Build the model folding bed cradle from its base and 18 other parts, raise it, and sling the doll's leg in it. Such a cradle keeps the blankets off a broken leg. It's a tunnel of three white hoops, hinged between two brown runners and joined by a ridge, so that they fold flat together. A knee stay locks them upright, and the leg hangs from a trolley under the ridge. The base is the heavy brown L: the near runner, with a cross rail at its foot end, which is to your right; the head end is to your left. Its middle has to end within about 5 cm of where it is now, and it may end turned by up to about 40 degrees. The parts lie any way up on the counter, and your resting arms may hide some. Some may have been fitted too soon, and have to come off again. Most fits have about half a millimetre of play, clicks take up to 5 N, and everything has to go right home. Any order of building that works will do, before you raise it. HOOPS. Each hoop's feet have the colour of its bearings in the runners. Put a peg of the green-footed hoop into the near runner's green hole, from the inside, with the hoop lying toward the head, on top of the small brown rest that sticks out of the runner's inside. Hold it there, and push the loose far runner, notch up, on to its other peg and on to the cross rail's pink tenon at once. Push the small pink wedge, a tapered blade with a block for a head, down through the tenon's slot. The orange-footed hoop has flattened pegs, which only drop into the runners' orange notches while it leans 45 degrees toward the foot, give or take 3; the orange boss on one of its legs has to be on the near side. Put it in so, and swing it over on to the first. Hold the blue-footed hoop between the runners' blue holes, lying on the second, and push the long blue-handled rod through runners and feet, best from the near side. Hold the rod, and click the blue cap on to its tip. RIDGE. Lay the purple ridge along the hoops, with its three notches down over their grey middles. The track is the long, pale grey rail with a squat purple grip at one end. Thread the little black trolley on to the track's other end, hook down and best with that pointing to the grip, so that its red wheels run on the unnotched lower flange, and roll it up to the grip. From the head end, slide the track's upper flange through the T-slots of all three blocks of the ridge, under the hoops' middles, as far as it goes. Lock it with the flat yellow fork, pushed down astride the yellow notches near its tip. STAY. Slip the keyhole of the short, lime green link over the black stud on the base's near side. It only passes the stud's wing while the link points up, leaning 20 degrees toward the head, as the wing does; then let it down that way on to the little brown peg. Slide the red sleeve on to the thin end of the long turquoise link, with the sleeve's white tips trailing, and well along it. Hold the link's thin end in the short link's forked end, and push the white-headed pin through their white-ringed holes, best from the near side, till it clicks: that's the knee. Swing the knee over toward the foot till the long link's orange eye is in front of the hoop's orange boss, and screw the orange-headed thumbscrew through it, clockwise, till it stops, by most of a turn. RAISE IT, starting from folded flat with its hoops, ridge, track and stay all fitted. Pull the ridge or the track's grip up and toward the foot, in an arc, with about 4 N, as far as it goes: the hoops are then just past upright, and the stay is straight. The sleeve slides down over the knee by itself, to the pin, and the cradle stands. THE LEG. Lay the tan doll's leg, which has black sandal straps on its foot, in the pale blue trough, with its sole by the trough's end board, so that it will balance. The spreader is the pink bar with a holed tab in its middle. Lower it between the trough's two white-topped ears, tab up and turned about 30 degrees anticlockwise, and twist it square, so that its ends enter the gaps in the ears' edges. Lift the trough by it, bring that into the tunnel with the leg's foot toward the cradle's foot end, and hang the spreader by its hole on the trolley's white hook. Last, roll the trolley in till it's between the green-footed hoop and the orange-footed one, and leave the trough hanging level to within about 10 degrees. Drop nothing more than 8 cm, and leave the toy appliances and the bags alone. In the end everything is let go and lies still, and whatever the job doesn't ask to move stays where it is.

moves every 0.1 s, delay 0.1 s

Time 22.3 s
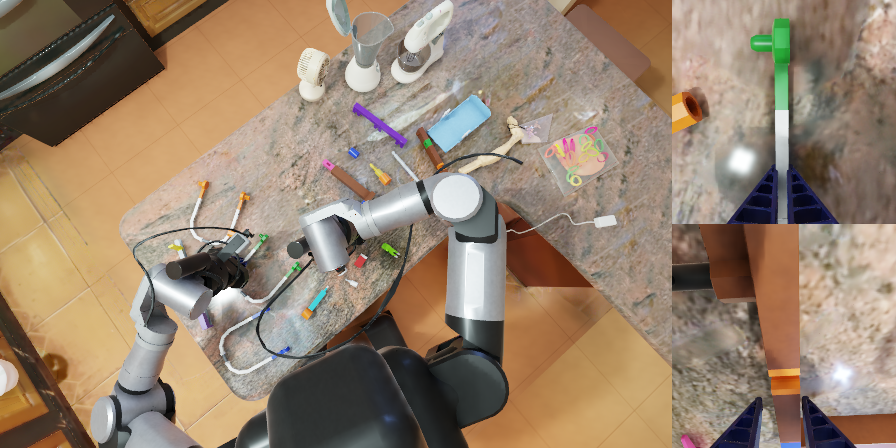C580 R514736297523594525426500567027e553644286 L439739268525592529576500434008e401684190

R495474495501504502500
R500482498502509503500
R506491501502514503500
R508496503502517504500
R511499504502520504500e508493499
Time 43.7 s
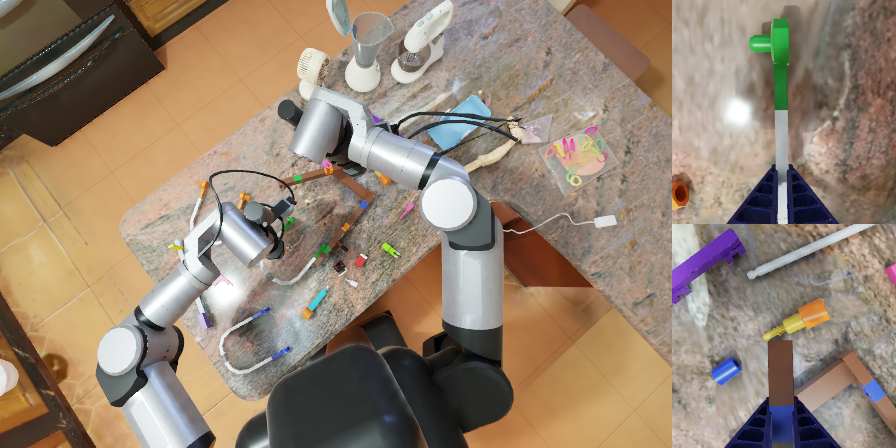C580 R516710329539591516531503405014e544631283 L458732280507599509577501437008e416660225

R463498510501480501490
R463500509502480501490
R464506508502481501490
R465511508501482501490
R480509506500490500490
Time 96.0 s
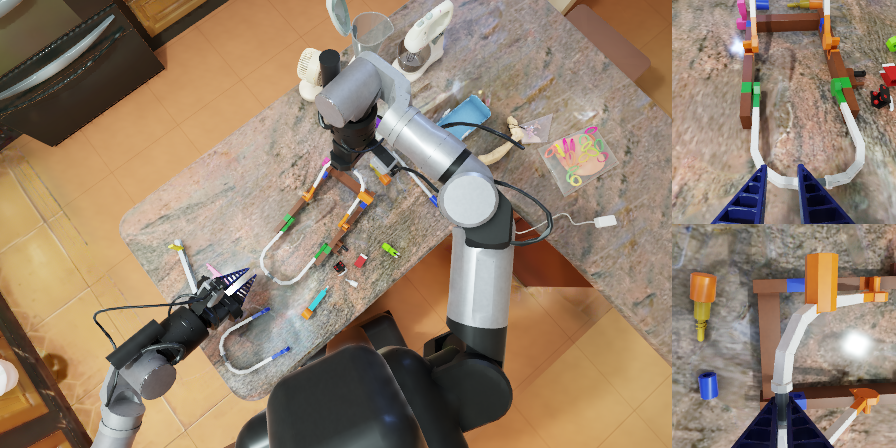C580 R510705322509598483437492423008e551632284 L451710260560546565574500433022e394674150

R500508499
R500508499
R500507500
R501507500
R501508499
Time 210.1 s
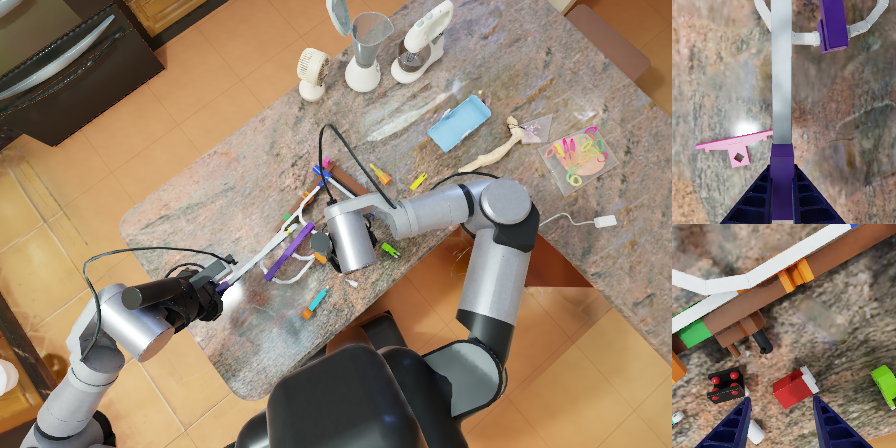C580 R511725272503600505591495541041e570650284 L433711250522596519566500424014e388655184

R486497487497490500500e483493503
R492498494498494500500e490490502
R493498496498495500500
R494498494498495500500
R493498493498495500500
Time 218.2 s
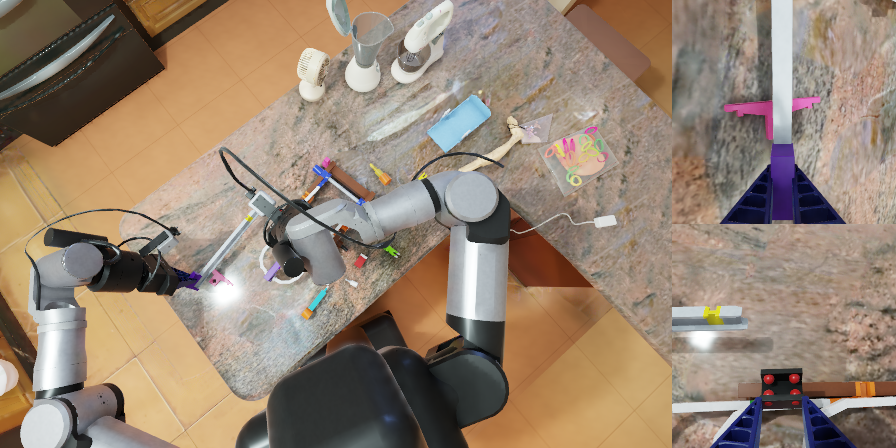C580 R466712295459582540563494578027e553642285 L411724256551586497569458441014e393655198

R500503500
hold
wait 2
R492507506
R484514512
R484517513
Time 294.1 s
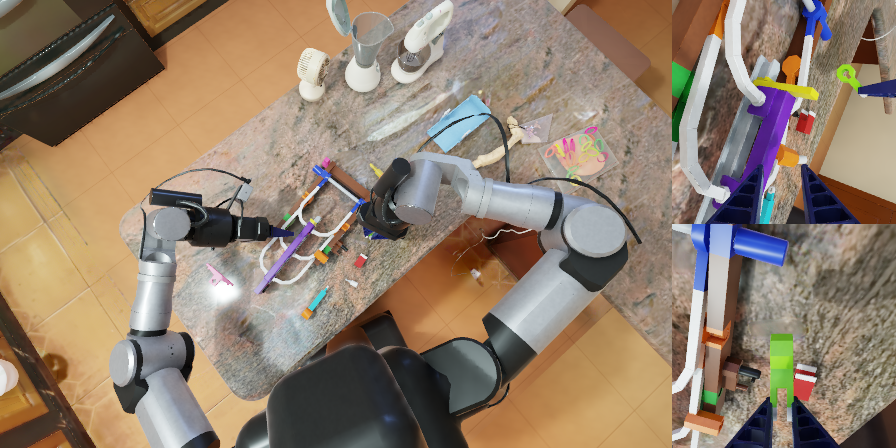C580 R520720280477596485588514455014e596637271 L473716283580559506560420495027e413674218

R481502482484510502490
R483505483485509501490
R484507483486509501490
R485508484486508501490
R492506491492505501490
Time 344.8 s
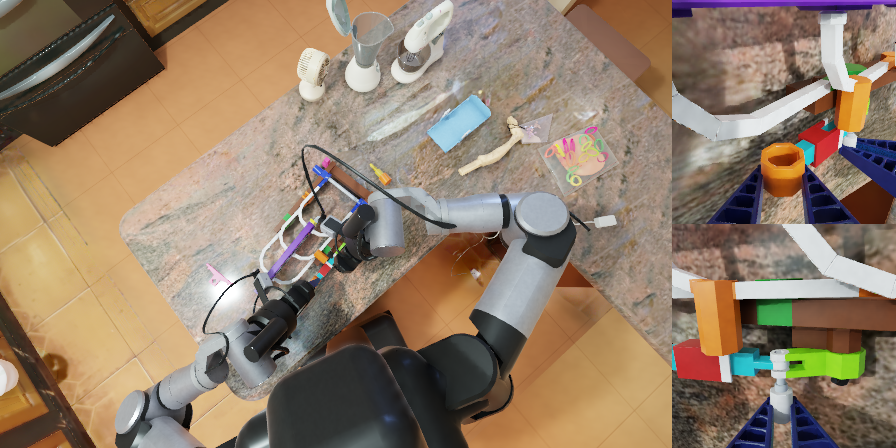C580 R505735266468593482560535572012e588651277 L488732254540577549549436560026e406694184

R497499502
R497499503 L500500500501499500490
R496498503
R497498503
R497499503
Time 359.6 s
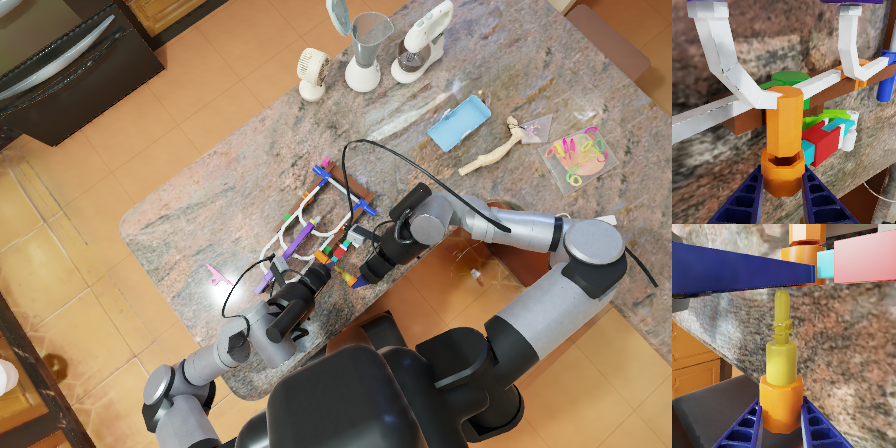C580 R512725251443570458545570556025e606647264 L498730264540575552546434560026e417699195

R500508500
R500507501
R500506500
R500506500
R500507500
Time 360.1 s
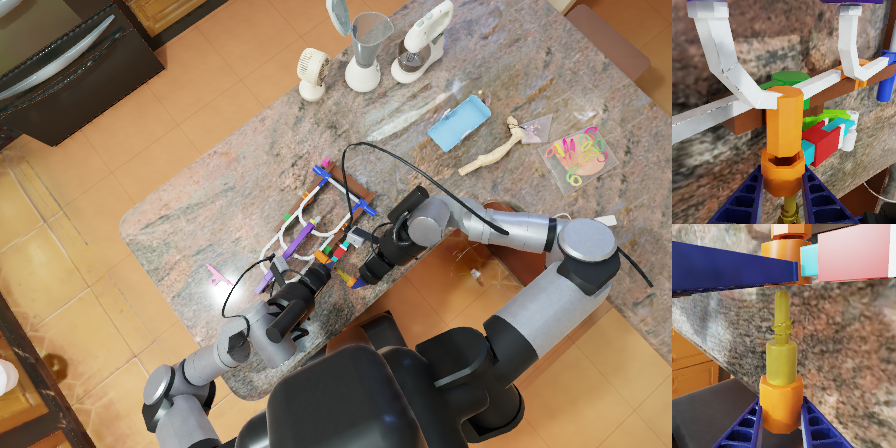C580 R512729251443570458545570555025e605650264 L498730264540575552546434560026e417699195

R500505501
hold
hold
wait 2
L501501501
L501502502
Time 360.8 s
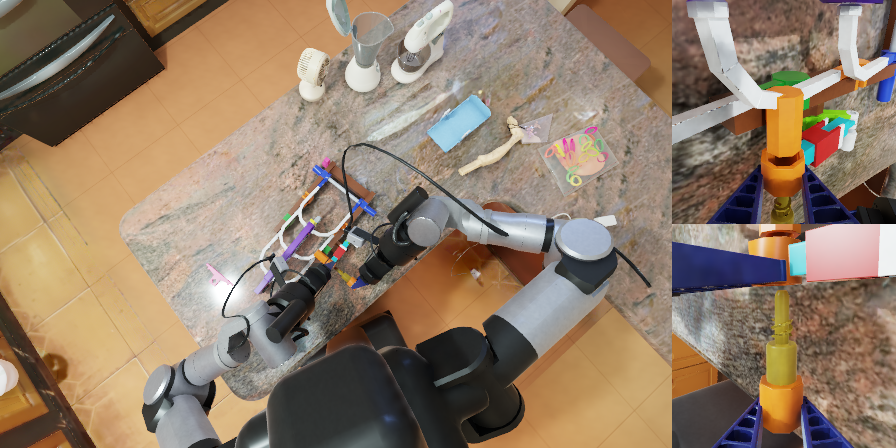C580 R512730251443570458545570555025e605651264 L498730265540575552546434560026e417699195

L501501502
hold
hold
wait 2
R498500501501499501490
R497501503501498501490
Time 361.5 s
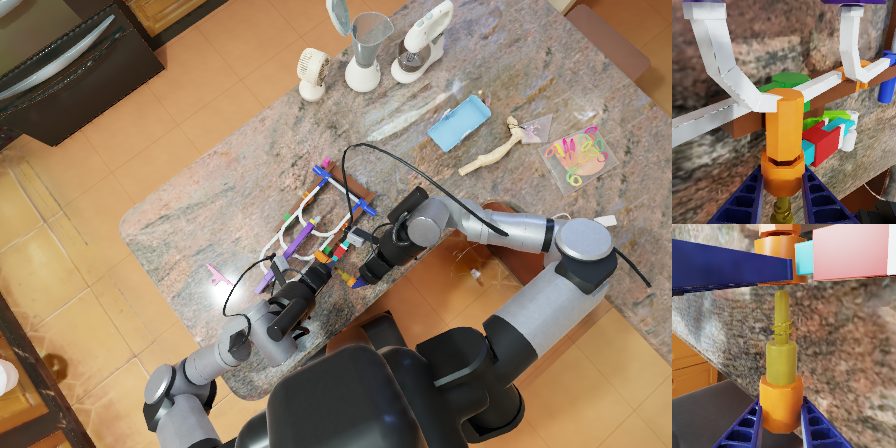C580 R512730251442570458544570556025e605651264 L498731265540575552546434560026e417699196

R498500503
R499500502
hold
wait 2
R498499502
R496500503
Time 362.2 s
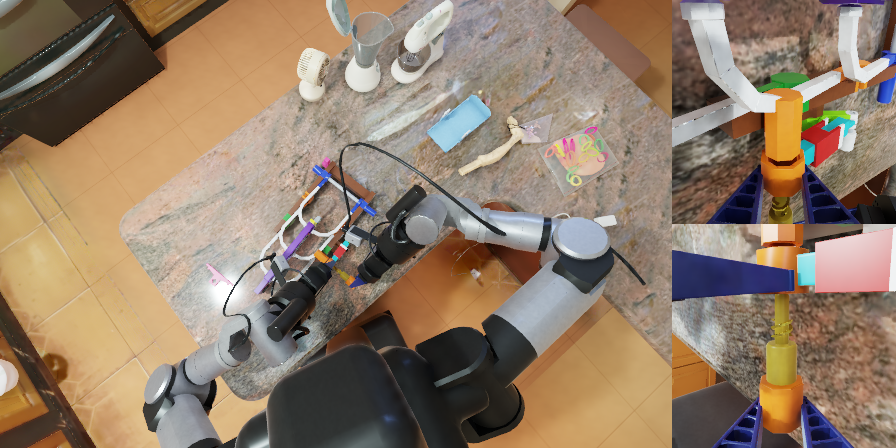C580 R511731252442570457543570557025e604652265 L498731265540575552546434560026e417699196

R496500503
R496500503
R496500504
R496500504
R496501503
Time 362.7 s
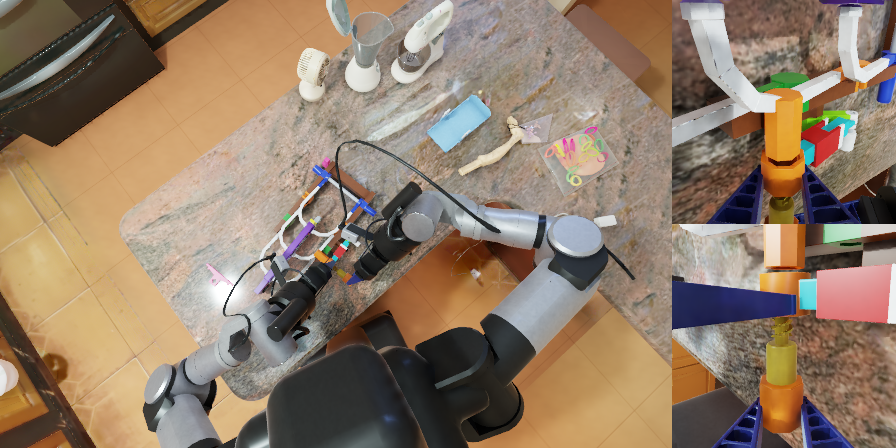C580 R508730254442570458543570557025e602654266 L498731265540575552546434560026e417699196

R496501503
R496500503
R498500502
hold
hold
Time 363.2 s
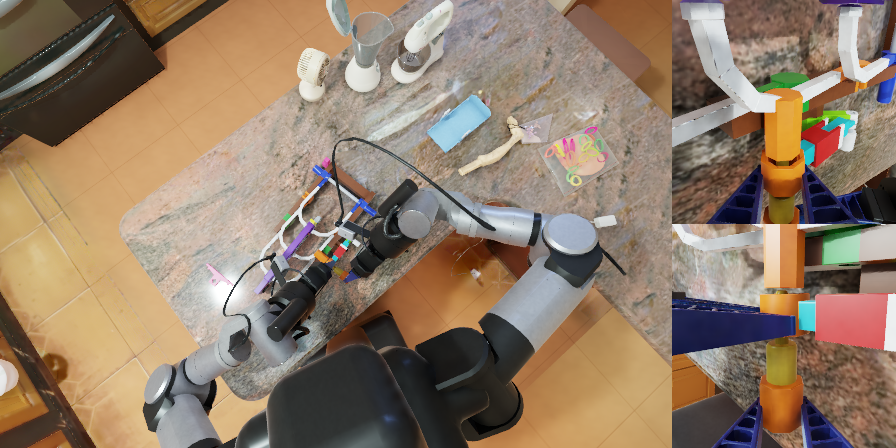C580 R507730255442570458543570557025e601655267 L498731265540575552546434560026e417699196

hold
R500500500
R498500501
R497500502
R497500503
R498500503
R498500502
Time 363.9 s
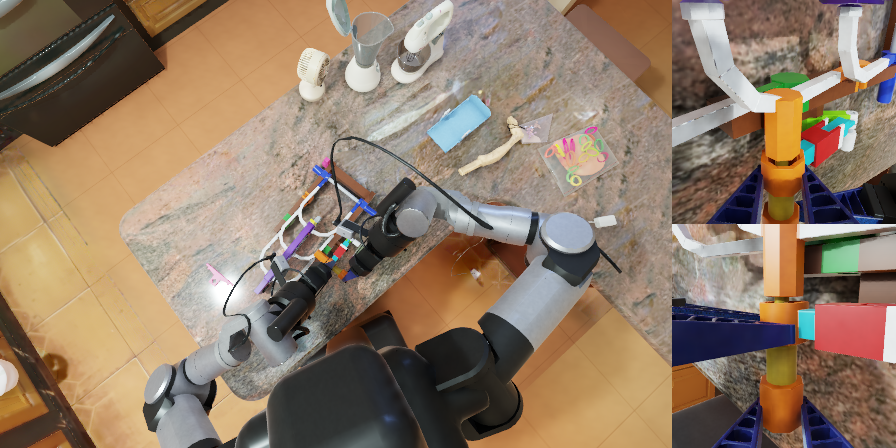C580 R506730256443570457543570557025e600656268 L498731265540575552546434560026e417699196

R497500502
R497500502
R497500503
R496500503
R496499502
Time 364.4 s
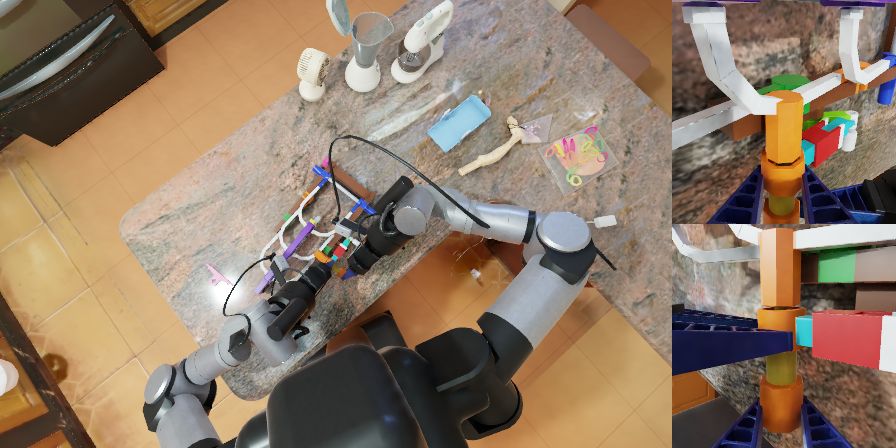C580 R505731257443570457543570557025e599656268 L498731265540576552546434560026e417699196

R500500500
hold
hold
hold
hold
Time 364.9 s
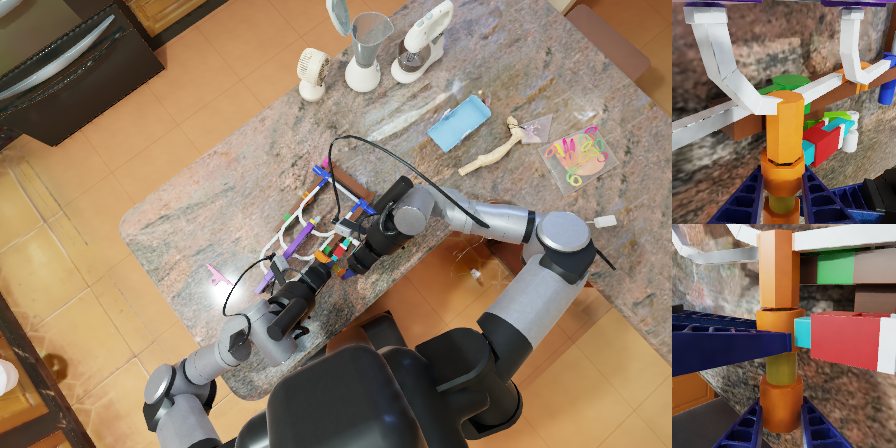C580 R505731257443570457543570557025e599657268 L498731265540576552546435560026e417699196

R499499501 L500500499
R499499502 L500501499
R499499501
R499499501
R499499501
R499499501
hold
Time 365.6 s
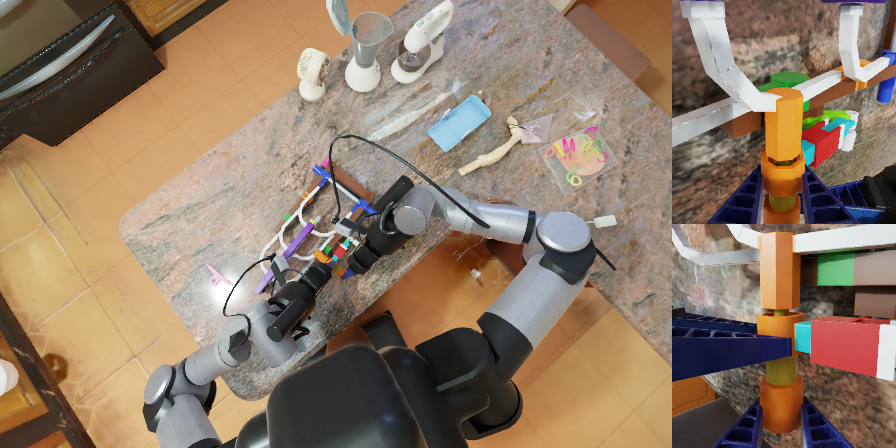C580 R505731257443570457543570557025e599656268 L499731265540575552546434559026e417699195

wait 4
L499501500500500501514
L499501500500500501510
L499501500500500501508
hold
hold
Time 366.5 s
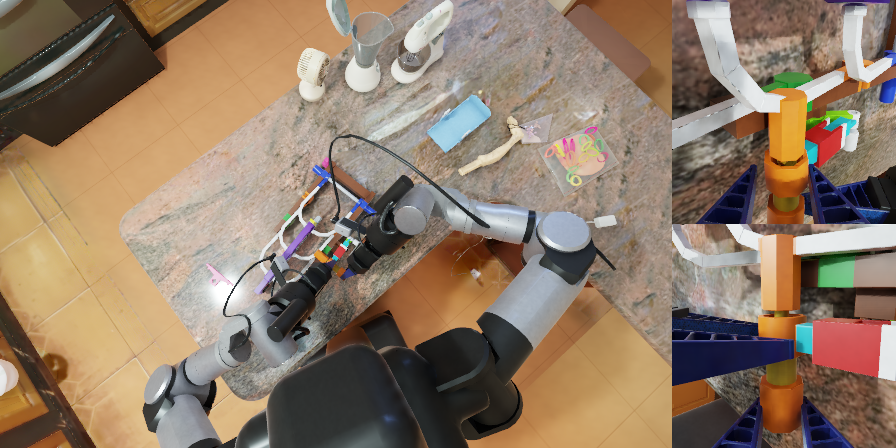C580 R505731257443570457543570557025e599656268 L498731265540576552547434559035e417699195

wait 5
L495489493
L489479485
L486477486499497496500
L485482488497494493500
L484489490495490490500
L484492492495488488500
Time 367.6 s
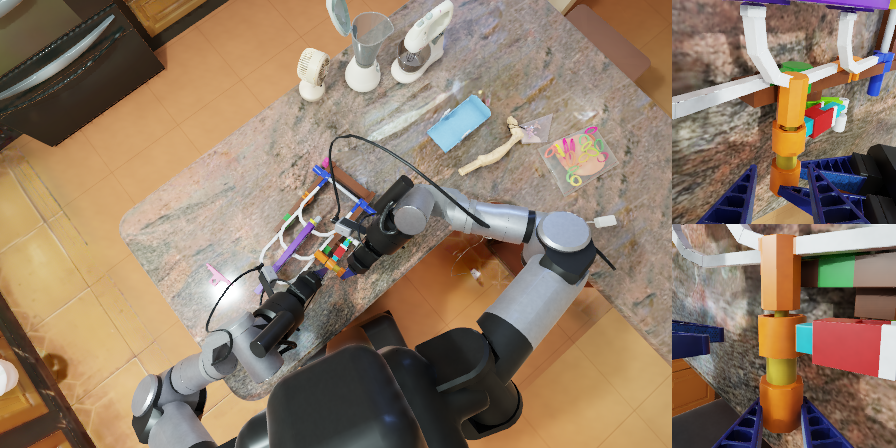C580 R505731257443570457543570557025e599656268 L493723259541575552539434564035e412697191

L484494493494487487500
L484494493493487487500
L484494493494487487500e500506467
L483494493494487487500e502506465
L485495493493487486500
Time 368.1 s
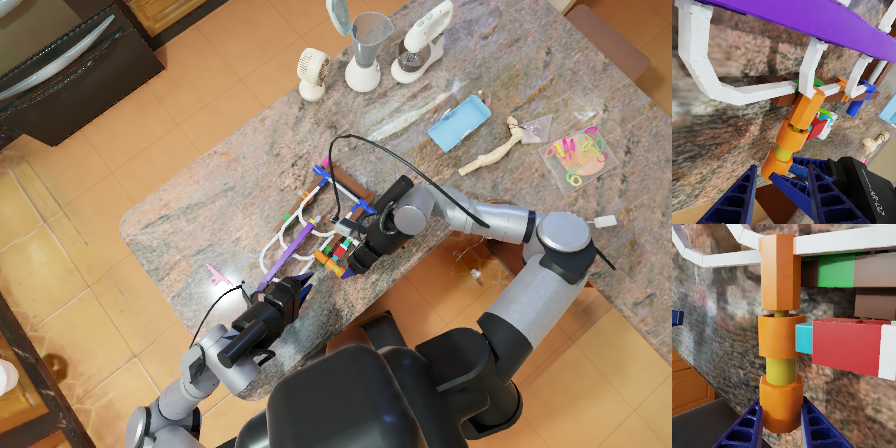C580 R505731257443570457543570557025e599656268 L485720255546571553508437577035e409699176

L486495495493487486500
L489497495492487487500
L490499495491488487500
L493499495491489486500
L491500497491489486500
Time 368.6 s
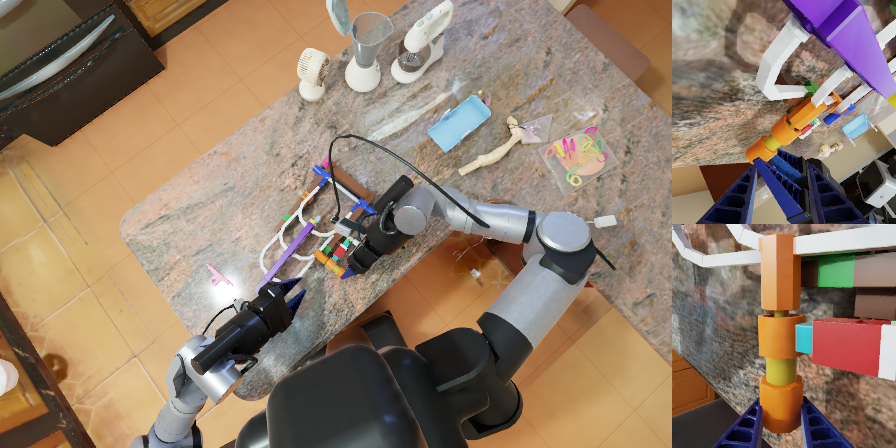C580 R505731257443570457543570557025e599656268 L480718252552566554473453584035e411700163

L492500497491489486500
L492500497491488487500
L493500496491489487500
L493500496491489486500
L492501497491488486500
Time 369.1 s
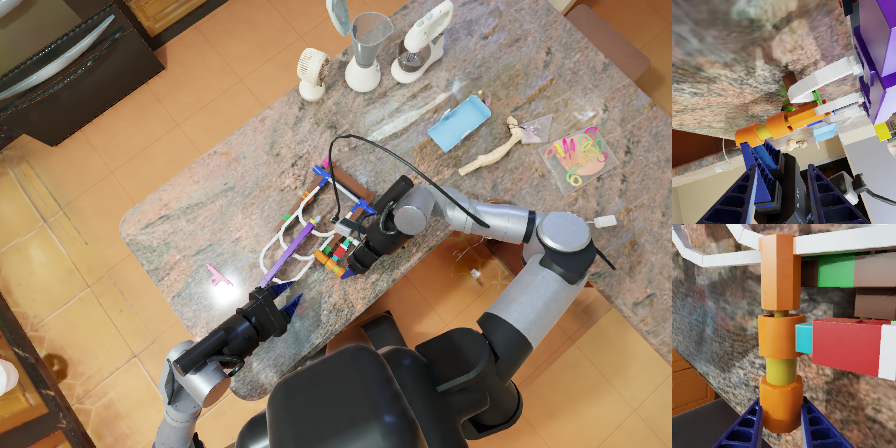C580 R505731257443570457543570557025e599656268 L477718250557562554450474583035e414701155

L492500497491489486500
L492500497491489486500
L491500497490488486500e514504486
L492500496490489486500e515504486
L492500496491489487500
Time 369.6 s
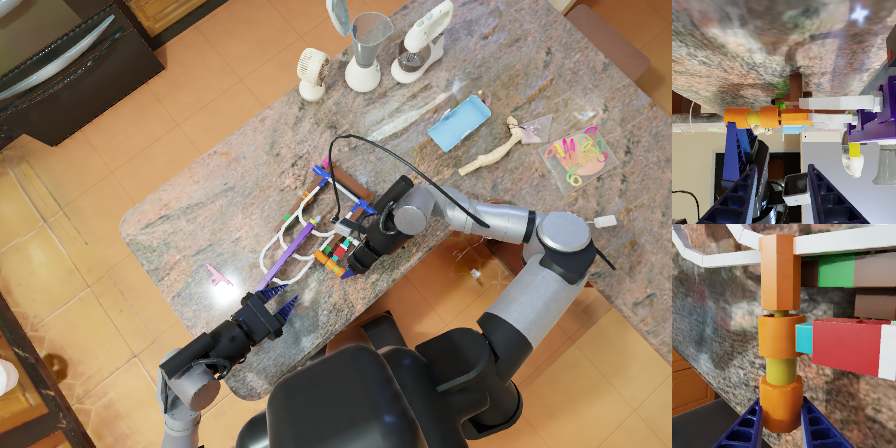C580 R505731257443570457543570557025e599656268 L474718248562556555431506572035e420702147

L492501496491489487500
L493500496491489486500
L492501497490488486500
L492501497490488486500
L493500496491490486500
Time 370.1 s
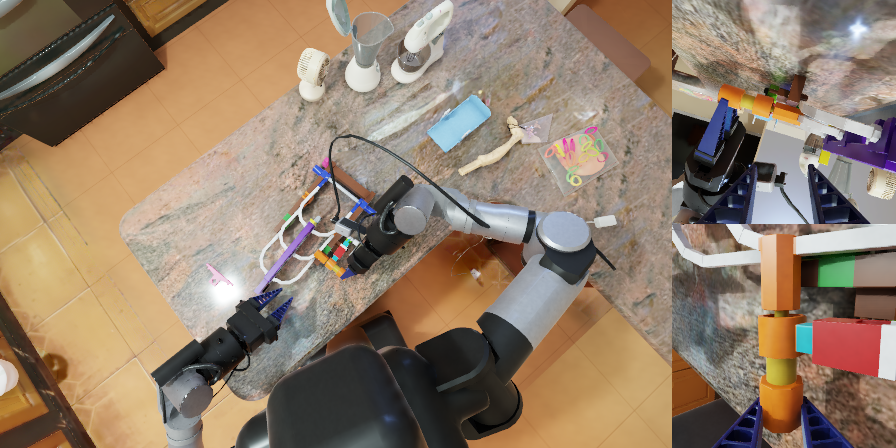C580 R505731257443570457543570557025e599656268 L471718246564551558424532556035e425703141

L493500496490490486500
L493501497489491486500
L494501497489492486500
L493502497488493486500
L494502496488493486500
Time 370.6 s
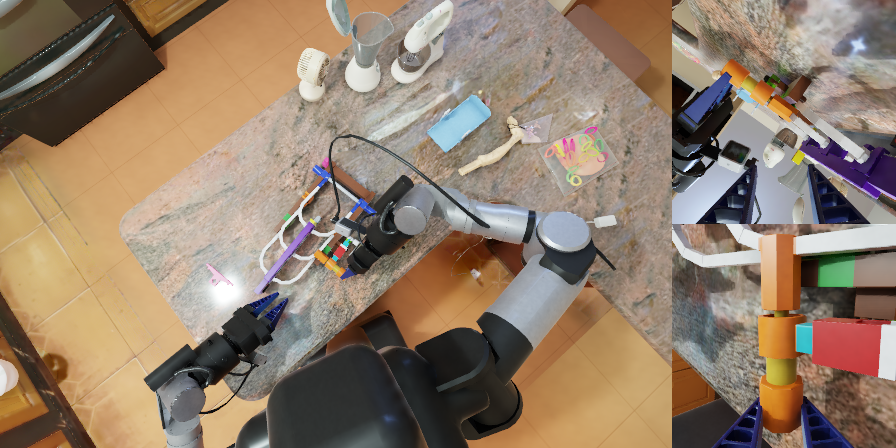C580 R505731257443570457543570557025e599656268 L468718244568545559430563533035e428703137

L494502497488493487500
L495502496488493486500
L495502497488493486500
L495502497488493486500
L495501497488494486500
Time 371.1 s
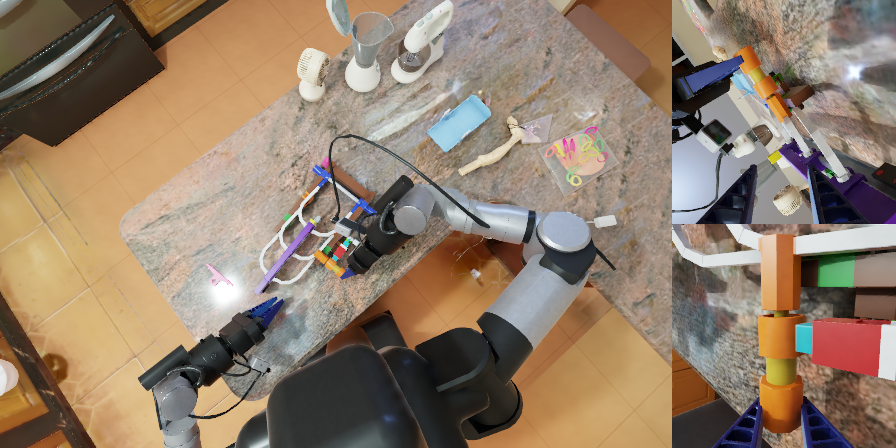C580 R505731257443570457543570557025e599656268 L467718242571540558444582512035e429702136

L494502496488494486500
L494502496488493486500
L494502496488493486500
L494502497488493486500
L494502497488493486500
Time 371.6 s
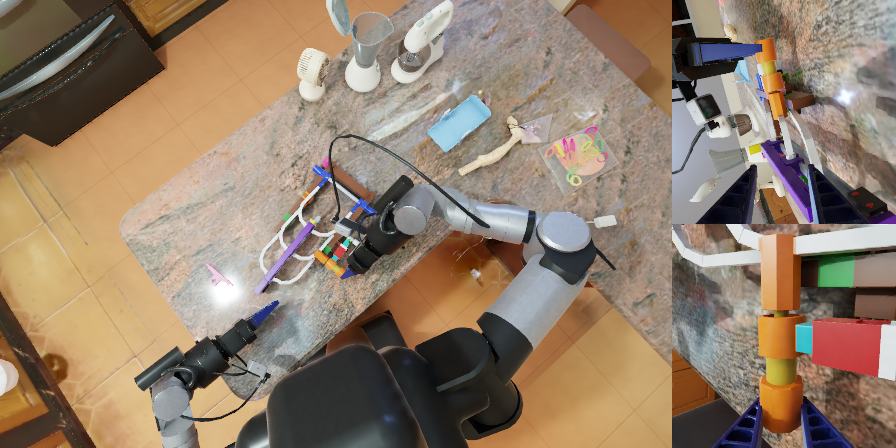C580 R505731257443570457543570557025e599656268 L465718241575533558470594485035e430702134

L495502496488493486500
L495502496488493486500
L494501497488493486500
L494501497488493486500
L495503498488493486500
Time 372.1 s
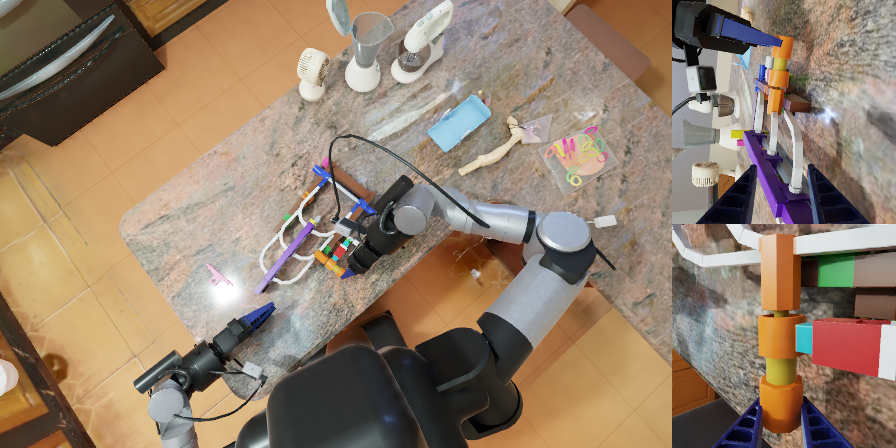C580 R505731257443570457543570557025e599656268 L463719239576527559494593464035e431701132

L497504498488494486500
L501505498488495486500
L503506499487496485500
L505506499487496485500
L505506500487497486500
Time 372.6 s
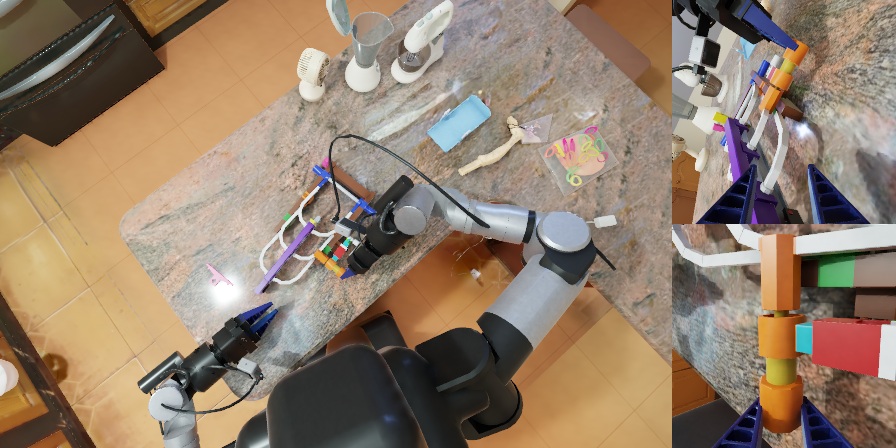C580 R505731257443570457543570557025e599656268 L464721238577521561524579443035e432701131

L505506500488497486500
L504506501489497487500
L503504500492498491500
L503503500492498491500e489494498
L504504501490497489500e486492498
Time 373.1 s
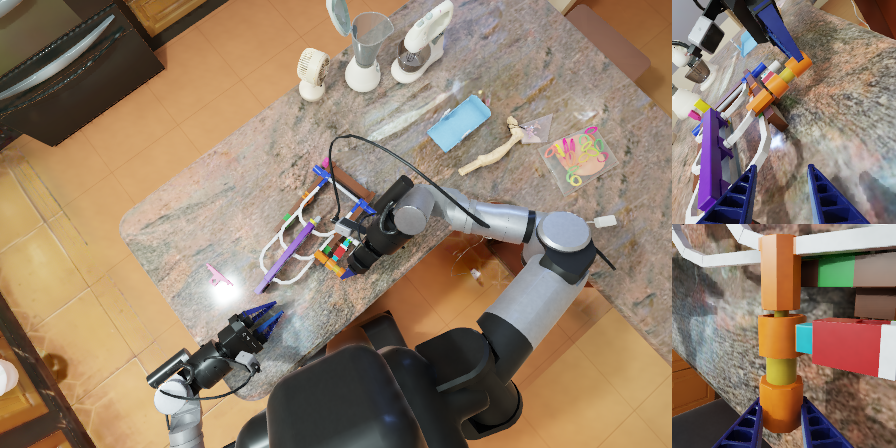C580 R505731257443570457543570557025e599656268 L466723238578516561540562432035e432701132

L503506499492498492500
L501503499497499496500
hold
Le495497500
Le495497500
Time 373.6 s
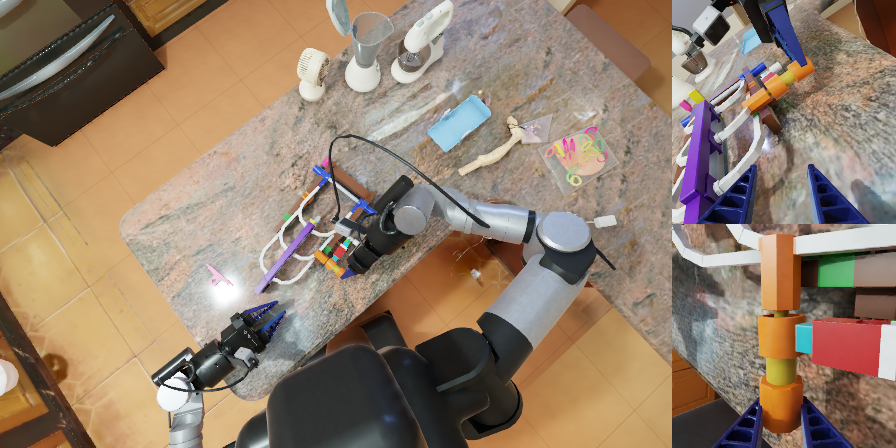C580 R505731257443570457543570557025e599656269 L467724238578514561547552429035e429699131

hold
hold
hold
R500501501506500494490
R500501501511500489490
R499498500514499489490
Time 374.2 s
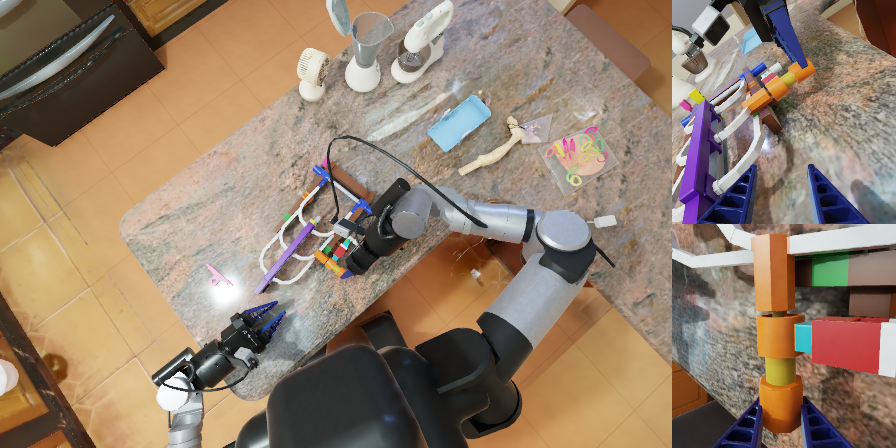C580 R505731258447575461548564560025e598655270 L467724238578514561547552429035e428699131

R499499500515499490490
R500499499515498489490
R500499499514499489490
R500499499514499489490
R500499499514499489490
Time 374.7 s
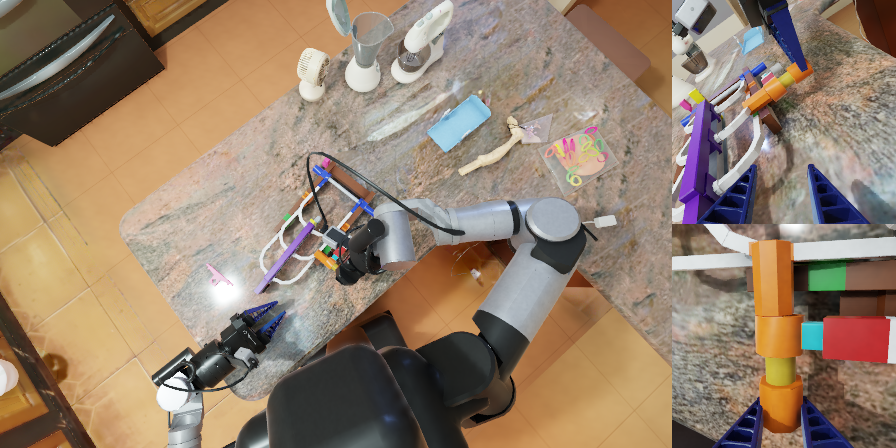C580 R505731258466593486560533573025e588652276 L467724238578514561547552429035e428698131

R500499499515498489490
R499499500515498489490
R499499500514499489490
R499499500514499489490
R499500500515499489490e446506507
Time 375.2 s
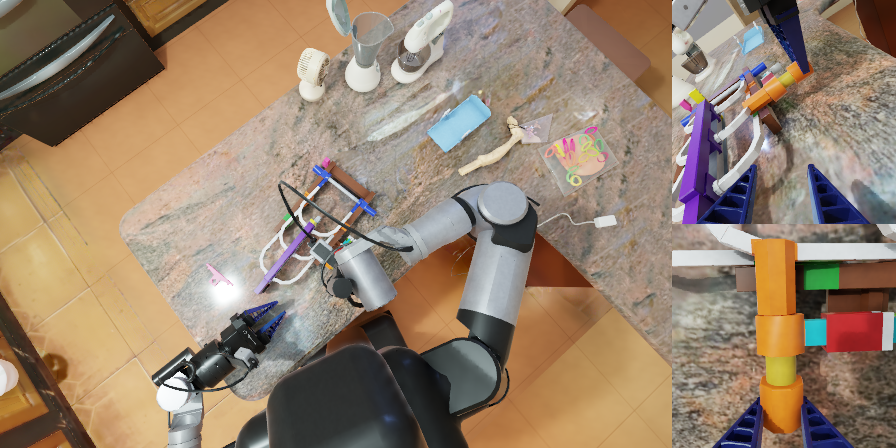C580 R505731258485599508564504577025e569654283 L467724238578514561547552429035e428698131

R499500501515499489490
R499499501514499489490
R499499503515499489490e442489495
R499500503515499489490e442484491
R500499504509499493490
